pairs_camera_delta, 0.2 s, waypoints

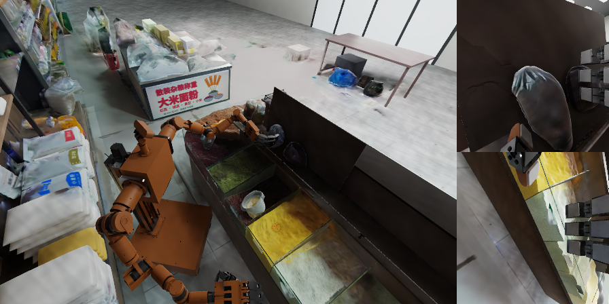R 71 699 1110, 14 51 85, -66 -59 46, 81, tips -132 -43 139, -182 -132 129, -161 -164 127, -137 -191 114. L 306 -150 1769, 77 -32 54, 58 2 -81, 111, tips -131 41 142, -204 168 113, -179 198 112, -149 222 101. Base. Head 50 38. Camera 1517, 0 -72 -69

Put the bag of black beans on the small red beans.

R: position x=+0 y=+0 z=+0 rotation rx=-0.1 ry=-0.1 rz=+0.0 grip=-1 thumb thumb_x=+0 thumb_y=+0 thumb_z=+0 index index_x=+0 index_y=+0 index_z=+0 middle middle_x=+1 middle_y=+1 middle_z=+0 ring ring_x=+0 ring_y=+0 ring_z=+0 | L: position x=+11 y=-2 z=+3 rotation rx=-1.1 ry=-0.8 rz=+0.2 grip=-1 thumb thumb_x=+0 thumb_y=+0 thumb_z=+0 index index_x=+1 index_y=+0 index_z=+0 middle middle_x=+0 middle_y=+0 middle_z=+0 ring ring_x=+0 ring_y=+0 ring_z=+0 | base forward=+0 left=+0 turn_left=+0.0 | head pan=-0.1 tilt=+0.0
